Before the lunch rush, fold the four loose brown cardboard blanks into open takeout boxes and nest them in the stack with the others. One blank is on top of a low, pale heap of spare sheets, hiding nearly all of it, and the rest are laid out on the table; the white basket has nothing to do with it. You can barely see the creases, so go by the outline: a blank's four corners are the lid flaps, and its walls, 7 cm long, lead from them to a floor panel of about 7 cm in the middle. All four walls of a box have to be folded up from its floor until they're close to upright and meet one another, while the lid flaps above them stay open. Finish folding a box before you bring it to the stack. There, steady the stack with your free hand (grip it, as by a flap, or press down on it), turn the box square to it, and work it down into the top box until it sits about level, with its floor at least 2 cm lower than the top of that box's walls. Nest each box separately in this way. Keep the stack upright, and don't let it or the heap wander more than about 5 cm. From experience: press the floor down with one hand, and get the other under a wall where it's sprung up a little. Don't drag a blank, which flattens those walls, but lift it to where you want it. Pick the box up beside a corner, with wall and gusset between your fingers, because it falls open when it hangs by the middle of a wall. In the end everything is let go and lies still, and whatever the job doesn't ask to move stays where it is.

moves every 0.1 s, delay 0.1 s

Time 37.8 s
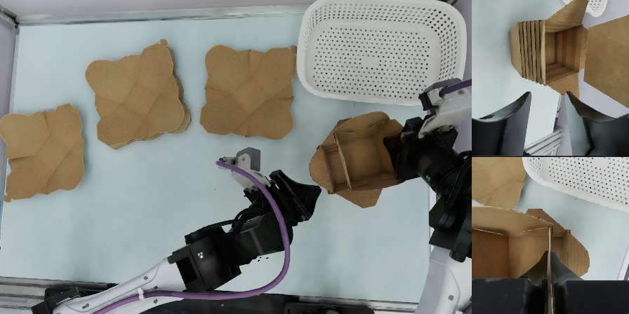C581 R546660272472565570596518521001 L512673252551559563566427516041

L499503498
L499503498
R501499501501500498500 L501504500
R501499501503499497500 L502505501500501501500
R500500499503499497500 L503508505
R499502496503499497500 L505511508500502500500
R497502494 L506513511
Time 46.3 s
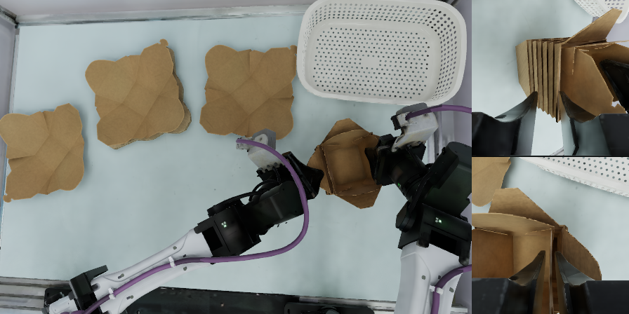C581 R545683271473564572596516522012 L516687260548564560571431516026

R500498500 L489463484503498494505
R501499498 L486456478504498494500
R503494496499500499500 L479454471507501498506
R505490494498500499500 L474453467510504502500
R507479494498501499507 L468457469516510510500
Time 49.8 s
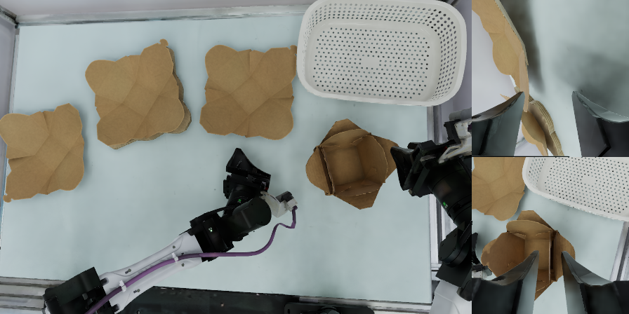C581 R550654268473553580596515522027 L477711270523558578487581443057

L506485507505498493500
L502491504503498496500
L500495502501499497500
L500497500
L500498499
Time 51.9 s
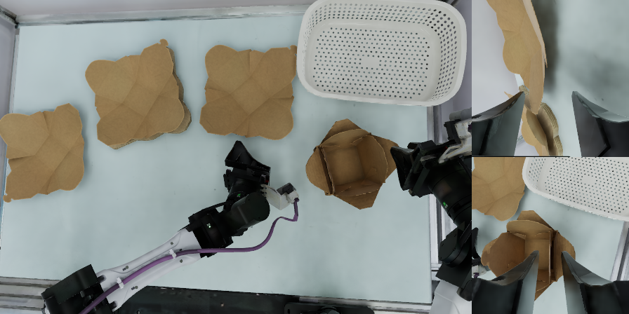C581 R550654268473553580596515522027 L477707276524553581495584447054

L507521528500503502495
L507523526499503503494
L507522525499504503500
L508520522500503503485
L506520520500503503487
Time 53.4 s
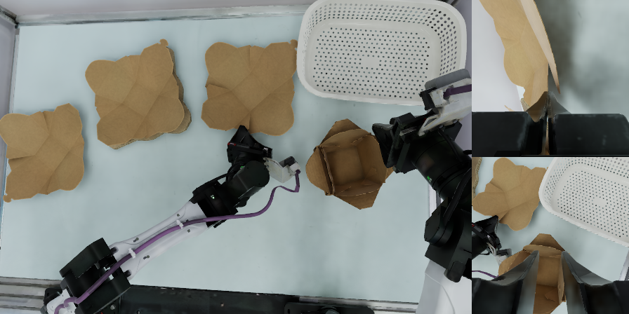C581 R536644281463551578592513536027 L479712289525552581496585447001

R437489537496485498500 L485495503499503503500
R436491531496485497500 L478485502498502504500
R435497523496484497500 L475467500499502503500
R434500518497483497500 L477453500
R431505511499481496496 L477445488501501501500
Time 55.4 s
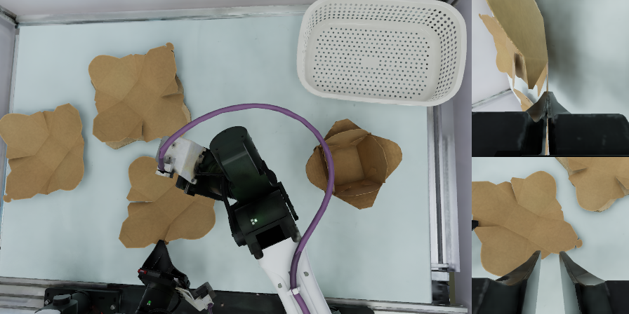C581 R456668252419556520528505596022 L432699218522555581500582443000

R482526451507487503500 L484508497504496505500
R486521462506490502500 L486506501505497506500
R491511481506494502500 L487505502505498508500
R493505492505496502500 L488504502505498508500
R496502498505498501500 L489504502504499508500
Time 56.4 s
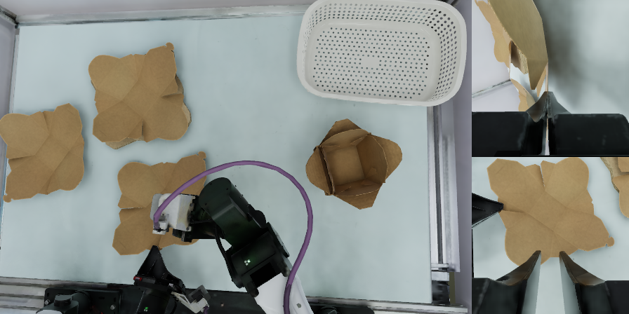C581 R451676238416553513516502599022 L428701217516553583500585447000

hold
hold
hold
hold
hold
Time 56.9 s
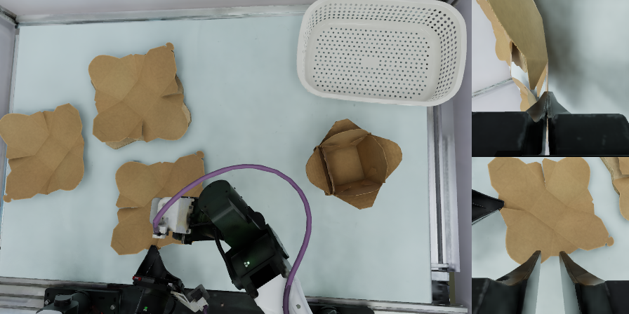C581 R451676238416553513515499599022 L427701217515552584499585447000

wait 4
R495505502500501499500 L503502498499500498500
R491510505501502499500 L504505497499500497500
R481523506501502497500 L504513495499501497500
R473537507500503495500 L505521492499502497500
R466553507498503493500 L502527491
R464560507497504492500 L501528492499501499500
R463558507498504494500 L501523494
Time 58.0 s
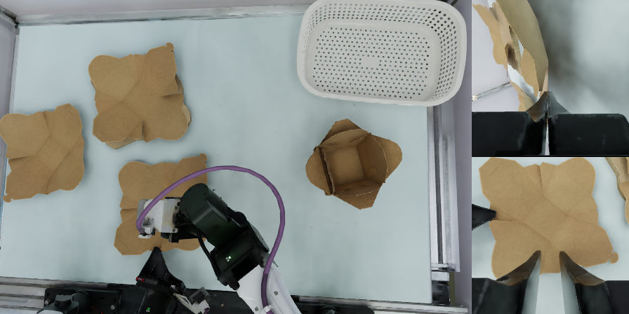C581 R443686238419557513513496599022 L428706215518552583496585447000

R462554508499504497500 L501519496499499497500
R465549507500504500500 L501514497499499497500
R468547506500504501500 L500510498
R475541505499504502500 L500507498
R481537504499503502500 L500506498
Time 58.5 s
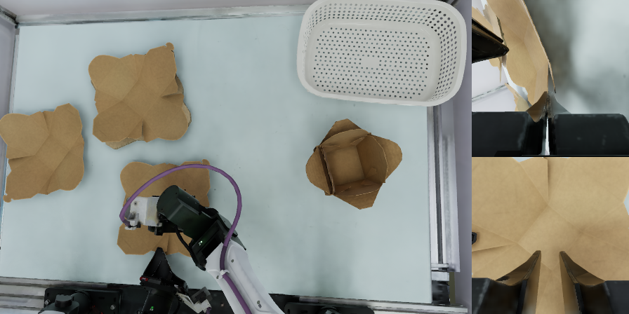C581 R431707238423562512513497599022 L428711214518553583496585447000

R487530503499503501500 L500505498
R492526502 L499505499
R495520501 L499505499
R497517500498502500500 L499504499
R498514500497502500500 L499503499
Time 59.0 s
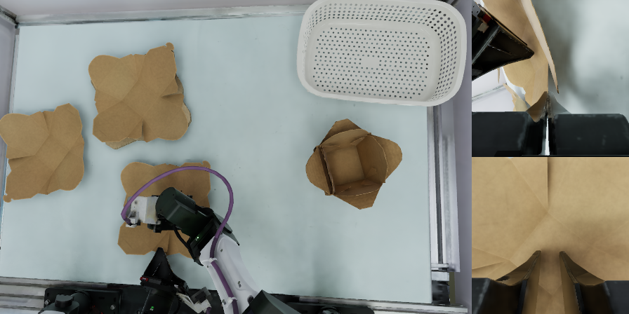C581 R427715238422562513514497599022 L428712214518553583497585447000

R498511500497502500500 L499502499
R499510499497501499500
R500511499497501499500
R500511499497501499500
R500511499497501499500
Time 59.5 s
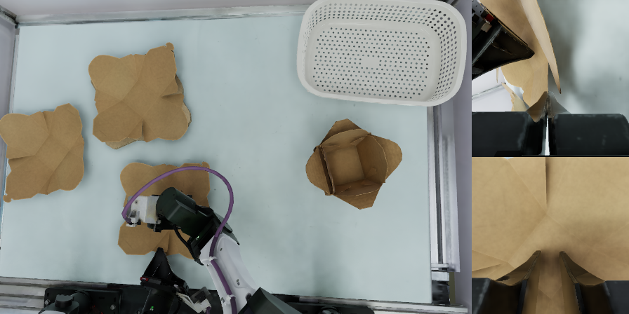C581 R426716239422560514514496599022 L428712214518552583498585447000

R501511498497501498500
R502510497496501498500
R504510496496501497500
R504509496497501497500
R505509496497500496500
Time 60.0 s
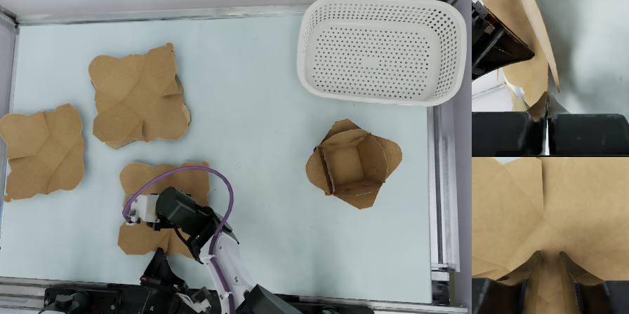C581 R425716239421559514515497599022 L428712214518552584498585448000

R505509496497500496500
R505508496497500496500
R506508496498500497500
R506507496498500497500
R505507496498500497500
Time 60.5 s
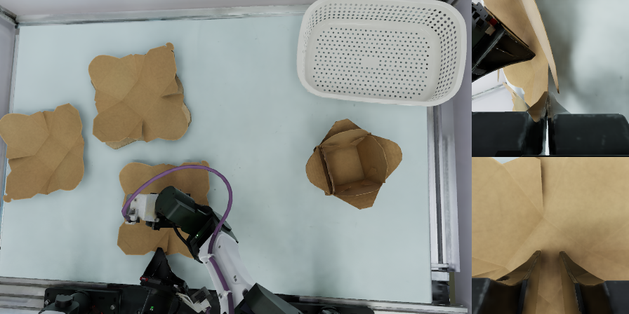C581 R425716239421559514515497599022 L427712214518552584498585448000

R505507496498500497500
R505506497498500497500
R505506497498500497500
R505506496498500497500
R505506497
R505506497
R505506497
R505506497
R505506497
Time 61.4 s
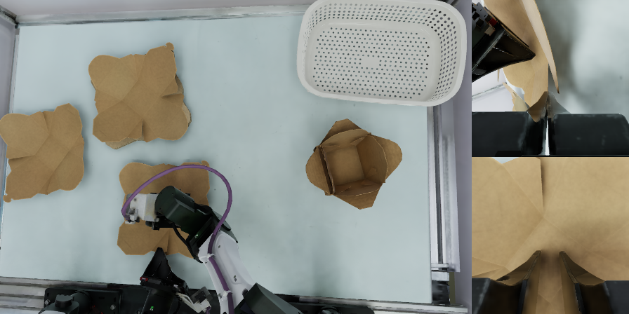C581 R425716239421559514515498599022 L427712214518552584498585448000

R505506497
R505506497
R505505497 L500500500500500500514
R505505497 L500500500500500500511
R504505497 L499499500500500501510
R504505497 L497493502503499502500
R504504498 L494488499504499503500
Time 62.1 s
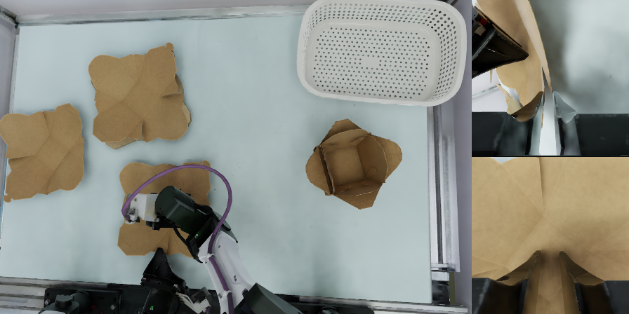C581 R425717239421560513515498599022 L427714213518555581499583444012

R504505498 L491485495504498504500
R504504498 L491478487505499504511
R504504498 L494471483505500503511
R504504498 L498463483504501501517
R504505498 L498458486503502500509
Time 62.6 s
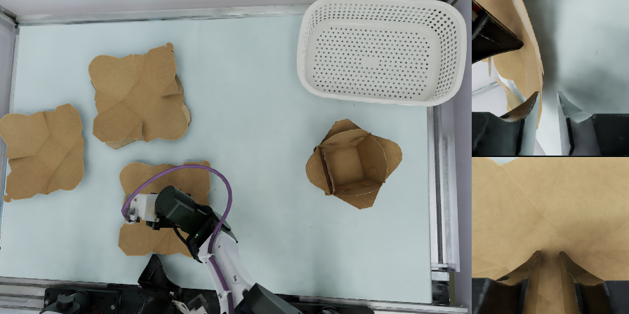C581 R425717239421560513515498599022 L425713208516557581496582443023

R504505498 L495455496500503498508
R504505497 L493455503497504498500
R504504498 L489456510495505497500
R504504498 L486458515493507498500
R504505498 L482462519492509499506
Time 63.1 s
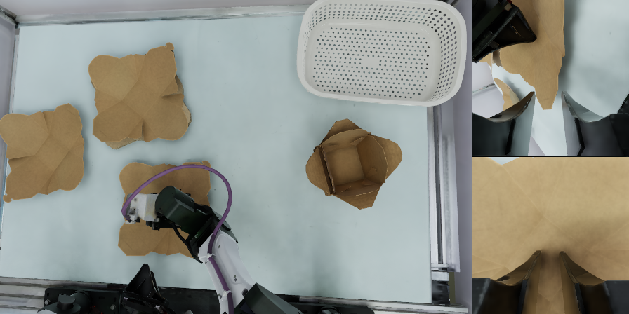C581 R425717239421560513515498599022 L424700205524561575504577436032

R504504498 L479466520490511500506
R504505497 L478470520490513500507
R504505498 L479474519489514500500
R504505498 L481478518490514500500
R504504498 L483481516491515499500
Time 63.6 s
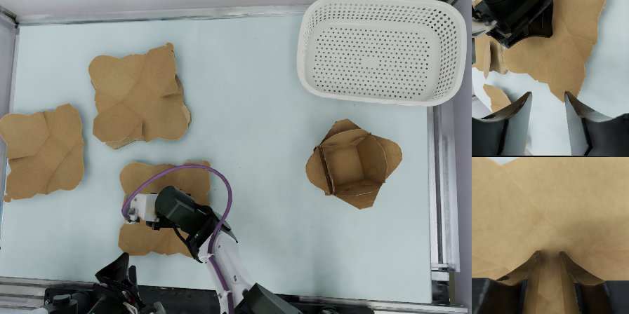C581 R425717239421560513515498599022 L417688212536569562512563423039

R504504497 L488482513492515498500
R504505497 L492481512493516495500
R504505498 L495481511494515494506
R504505498 L497481512495515493506
R504505498 L498483511496516493506
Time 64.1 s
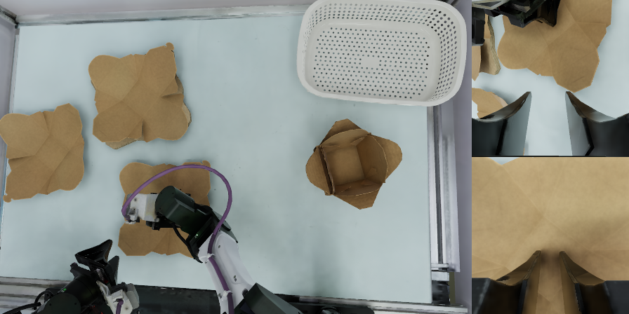C581 R425717239421560513515498599022 L409686218544575550513550414043

R504505497 L498484511496516493500
R504504498 L498486511497516492500
R504505497 L498488512497516492500
R504505497 L497492513496517491505
R504505498 L496494515495517490505
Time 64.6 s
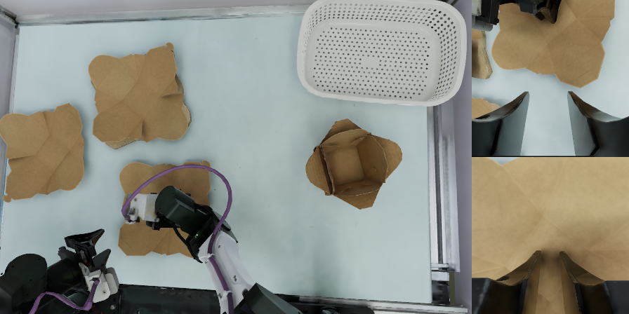C581 R425717239421560513515498599022 L404686223552576538513537408047

R504505498 L493498518495517489506
R504504498 L492501519495518488500
R504504498 L490507520495517487505
R504505498 L489510521495516486500
R504504498 L489514521496515486505
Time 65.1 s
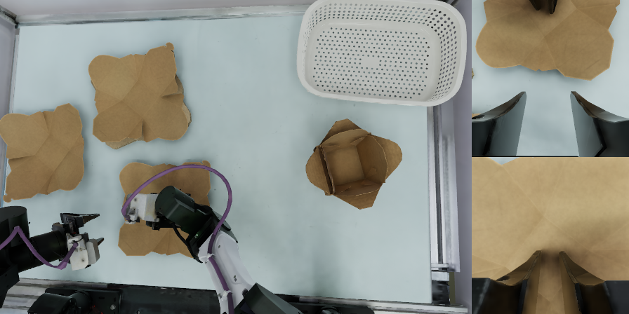C581 R425717239421560513515498599022 L397693230562575520512516402054

R504504497 L489515521497514487500
R504504498 L490517521499513487500
R504504498 L490519521499512488500
R504505498 L493521519502510488500
R504504497 L497521518504508489500
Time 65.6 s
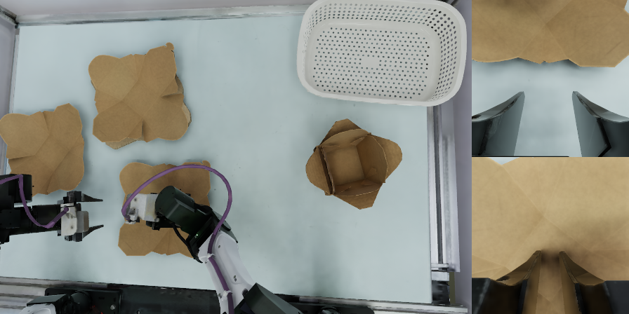C581 R425717239421560513515498599022 L391707238574567502505498400058

R504504498 L504518513506506488500
R504504498 L509516511508505488500
R504504498 L510511508507504489500
R504504498 L509509503506503491500
R504504498 L506503501505502493500
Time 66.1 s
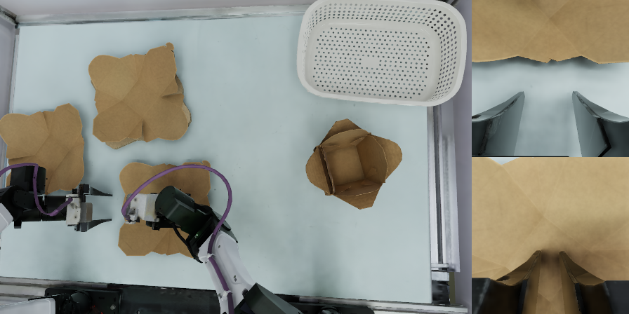C581 R425717239421560513515498599022 L392715240580560499502496400058

R504505498 L504498501505502495500
R504504498 L503496502505502496500
R504504498 L502495502504502496500
R504504498 L502495501503502496500
R504505497 L502495500503502496500
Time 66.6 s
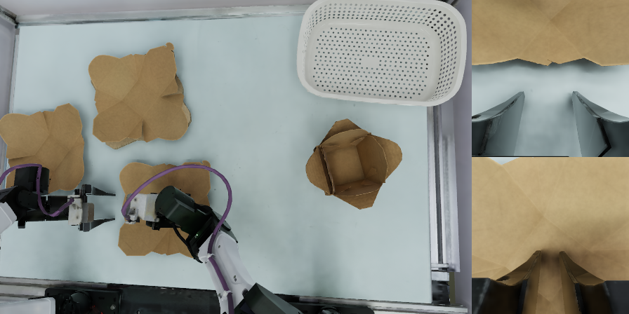C581 R425717239421560513515498599022 L393716240582558500501498400058

R504504498 L502496500502502497500
R504505498 L502496499
R504505498 L501497499
R504504498 L500498499
R504504498
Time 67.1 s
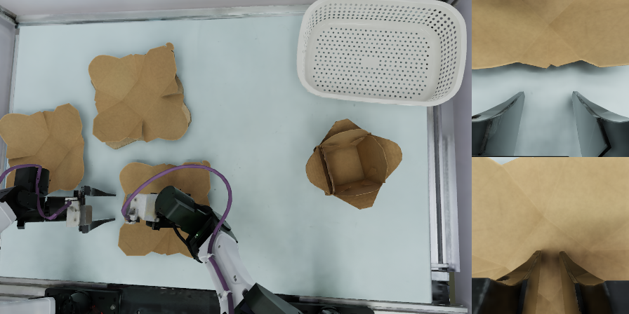C581 R425717239421560513515498599022 L394715239583555499499500400058

R504504498 L499499502
R504504498 L499499503
R504505498 L499499503
R504504497
R504505497
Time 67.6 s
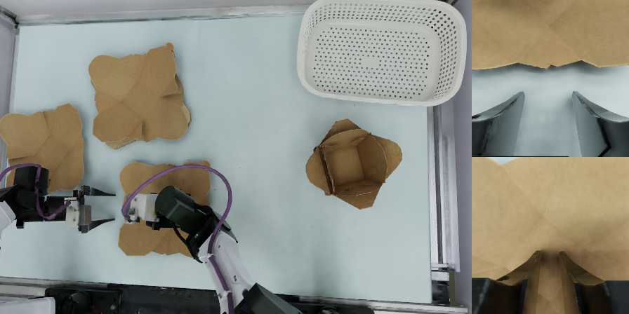C581 R425717239421560513515498599022 L393715240583555500499500400058

R504505498
R504504498
R504505497 L502501500500499499500
R504505498 L504501501501499497500
R504505498 L510501501501499495500
R504505498 L516502501501499493500
R504504498 L523501500501499489500
R504504498 L530501498501499486500
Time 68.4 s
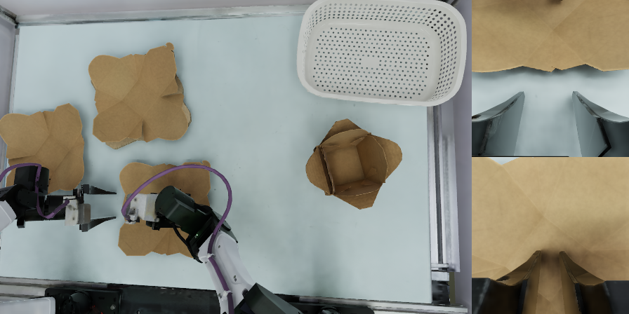C581 R425717239421560513515498599022 L396714241586551501501502400058

R504504497 L534499497500499483505
R504505498 L534496498500499482505
R504505498 L533492501500499484500
R504505498 L531489501499499487500
R504504498 L531484500499499489487
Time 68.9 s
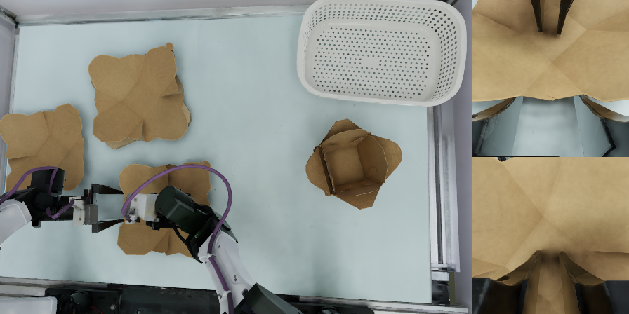C581 R425717239421560513515498599022 L406714240593536501501500400062

R505503498499501498500 L530480500500499491487
R507497497498503498500 L525476500502499493481
R509491496498505497500 L521475501504500495490
R520479495498505499500 L515481501503500496493
R529466494499505500500 L510488499502500497500
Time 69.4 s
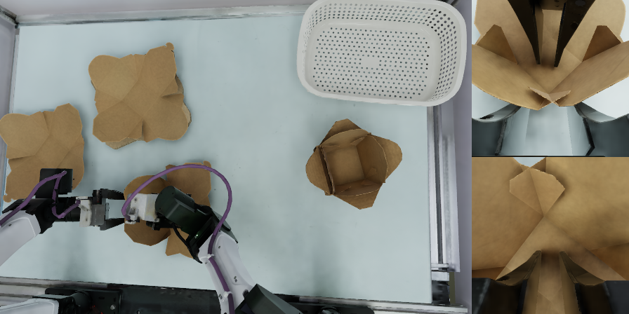C581 R427716238423562513517499599022 L415707240595531500501498400041

R543452498501503506510 L507494498501500497500
R548439507505501513510 L505496497
R552435518510500523523 L505496497503501498500
R548432525517497532517 L504496497503501498500
R540441525521496535524 L504496497503501499500
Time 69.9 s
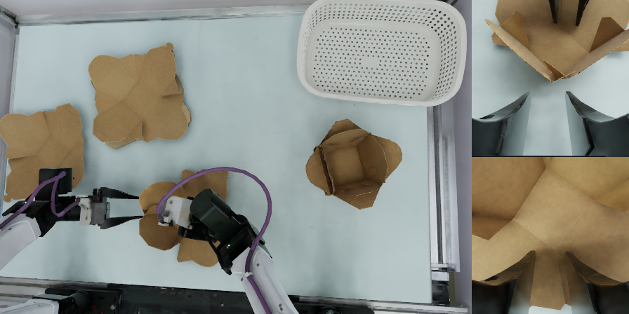C581 R451713232428568511525511596041 L415707240596530500501497400041

R533449526525495535513 L503496497503501499500
R514457527528495533512 L502496499
R501461528530494530500 L501498501
R487463528532493528505
R482468528531493526500
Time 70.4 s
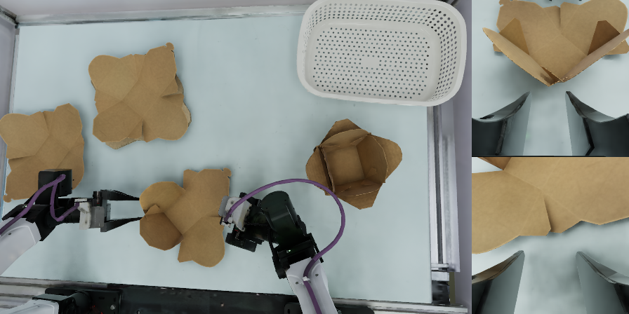C581 R470715230416552516529517594062 L416705239596528500500500400041

R482474526528495523500
R485479523524498520500
R487485520519500516500
R489491516515502513500
R492494514510503509500
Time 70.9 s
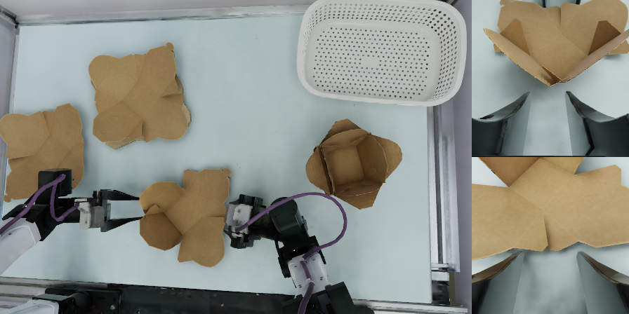C581 R465716233406529517519503598064 L416705239596528501500500400041

R495498510506504506500
R497497508503504503500
R498497507501505502500
R499497507500505501500
R499497507500504500500
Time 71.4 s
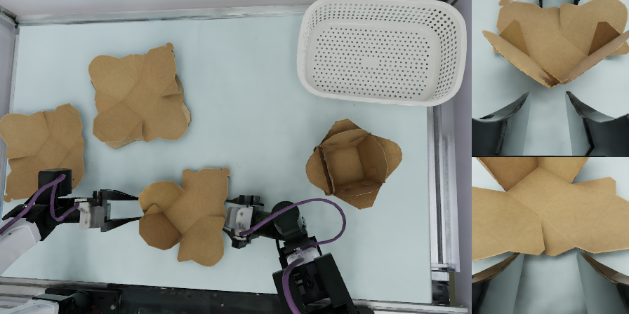C581 R464716234404523518519499598064 L416705239596528501500500400041

R499497507500504500500
R500497507500504500500
R500497507500504500500
R499497507500504500500
R499497506500504500500
R500497507500504500500
R500497507500504500500
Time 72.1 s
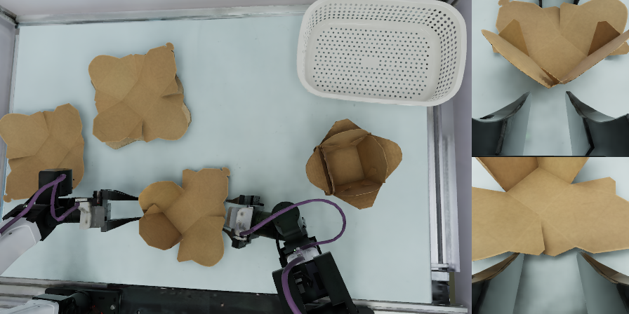C581 R464716234404523518519499598064 L416706239596528500500500400041

R500497506500504500500
R499497506500504500500
R501500505498505497500 L501501500499500502500
R503504503497506494500 L503502500499500504500
R507505500495507490500 L508502499499501507500
R510507497494508486500 L510503499500501510500
R513507493493508483500 L512502500502502512500
R515507491494508482500 L512500501504501513500
R511503493496508485500 L510499503505501512500
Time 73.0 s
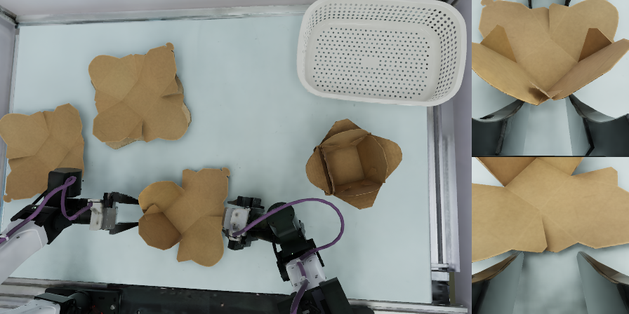C581 R465716233408534521523500597064 L421706236594533494495495400041

R507498496499507488500 L508498505506500510500
R497495501502506495500 L503499508506499507500
R488492504503505500500 L500498510506498505500
R481491505504504505500 L498497511506497504500
R475489505503503508500 L498497511506497503500
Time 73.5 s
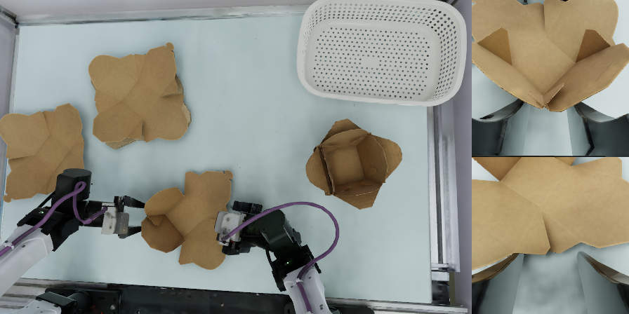C581 R465716231414544525527499596064 L425707234591540490492494400041

R475487504503503509500 L498496511507498503500
R477484504502503509500 L498496511507498502500
R478482505502504509500 L498496509506499502500
R477479505502503508500 L499497507505499501500
R474476505503502509500 L500499505
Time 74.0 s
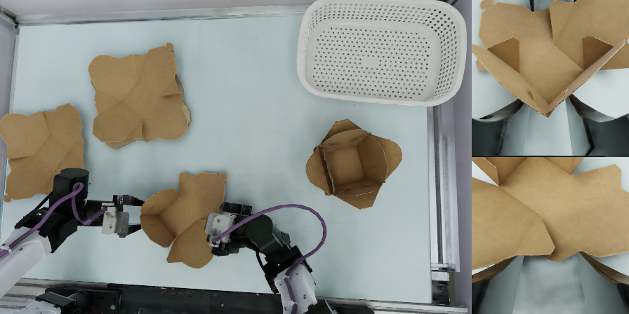C581 R458716230412540527529499596064 L424706236590543494494498400041

R471472506503501510500 L500500503
R466469506504499512491 L501500503
R462466506505497514491 L502500503
R461465504505495514477 L504500503501501497500
R459464499505492514483 L507500502501501495500
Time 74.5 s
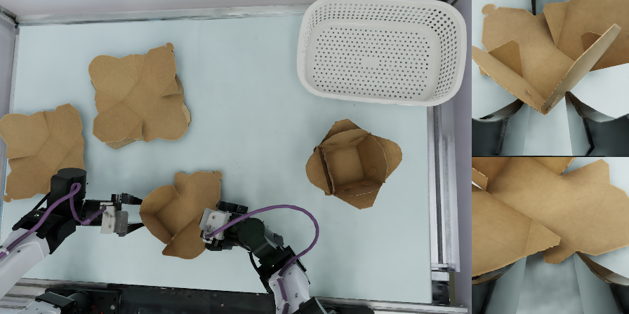C581 R456716234415540535538499593053 L424705237590543496496498400041

R460464495505490514488 L509502501501502495500
R460464490505487514500 L510503499501502494500
R460464488505486515500 L510503498502503494500
R461464488505485515500 L510503498502504494500
R461463487505485515500 L510502499503504495500
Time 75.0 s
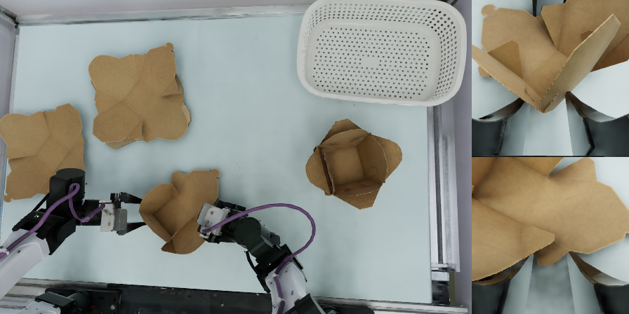C581 R455716236417540539542499591041 L423706237591542497499496400042

R461463487505485514500 L511501499503505495500
R461463487505484514500 L511501499503505495500
R461464486505484514500 L511501499504505495500
R461464486505484514500 L511501499504505495500
R461464486505484514500 L511501499504505495500
R461464486505484514500 L511501499504505495500
R461464486505484514500 L511501499504505495500
R461464486505484514500 L511501499504505495500
R461464486505484514500 L511501499504505495500
R461464486505484514500 L511501499504505495500
R500500500500500500500 L500500500500500500500
hold
R498499499
R497498499
R498497498
R500497498 L501500499
R503496497501497501500 L499501498
R506495495501496502500 L496501497501502500500
R509494492502492503506 L493501495
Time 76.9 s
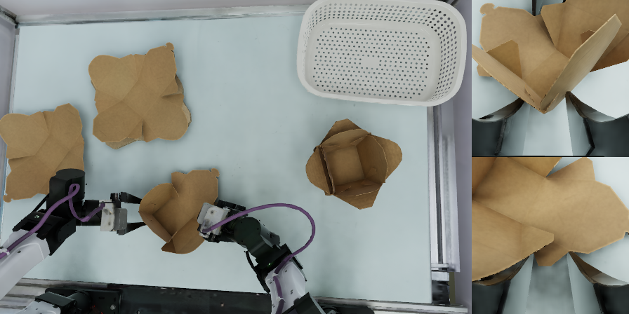C581 R455716236417540539542499591041 L423706237591542498499495400042

R511492488502488505506 L489501494502502500500
R513491486503484508515 L486500492
R514491486504482509511 L484499491501501500500
R514492487504482509517 L485498490
R514493491505484509510 L486497490501502499500
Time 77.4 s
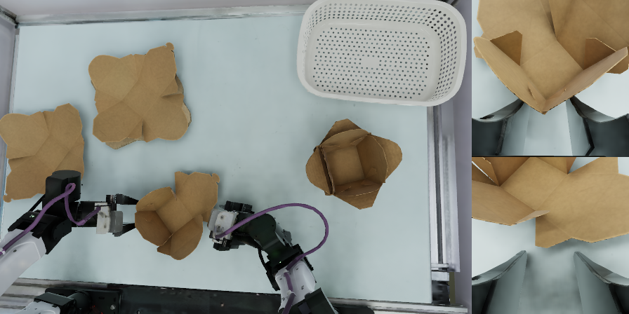C581 R459716232410535526528501596057 L420707236590543499499499400041

R512493494504488508507 L489497490
R510494498504493506500 L492497492
R506494500503496504500 L496496493
R504494501503499503500 L498495495
R503494503502500502500 L499495496
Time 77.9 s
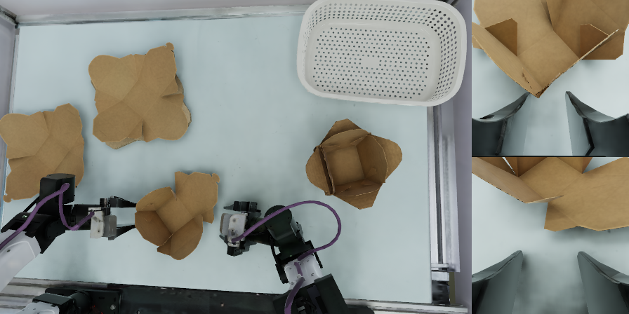C581 R463716230406529515516500599065 L416707235590544498498501400041

R503494503 L500495497
R502494503 L500494498498500497500
R502494503 L500494498498500497500
R502494503 L500495498
R501494504 L501495498
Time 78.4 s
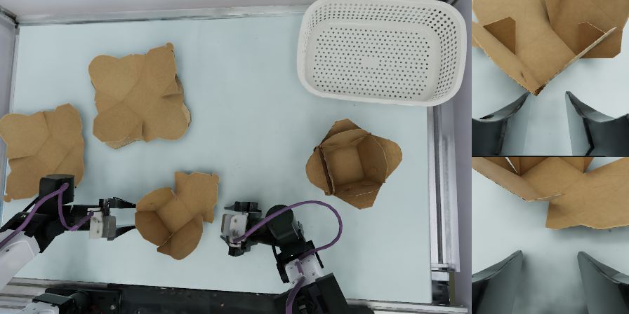C581 R463716229405529514515501599065 L416707235590545498498500400041

R500495504 L502496498
R499495505503501501500 L502497498
R499495505503501501500 L501498500
R499495505
R499495505
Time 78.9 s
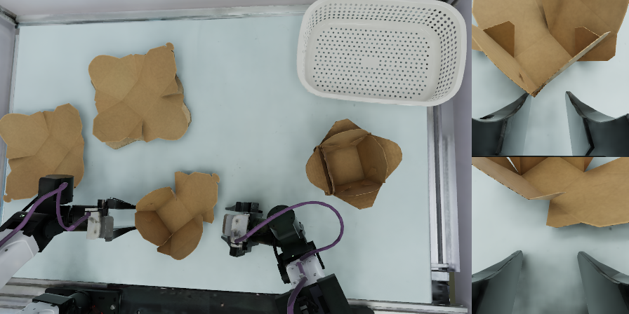C581 R464716229405529514515501599065 L416706234591542497497499400041

R498495505
R498495504
R498496504
R497495503503500501500 L501501500500502501500
R495493503504500502500 L503501500500504501500
